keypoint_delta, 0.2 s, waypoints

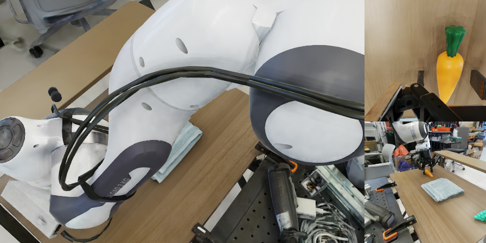R -219 763 359, 10 97 24, -81 -6 59, 65. Camera 780, 0 81 58, 100 0 0

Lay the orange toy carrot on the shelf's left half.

R501501498500502492492501497
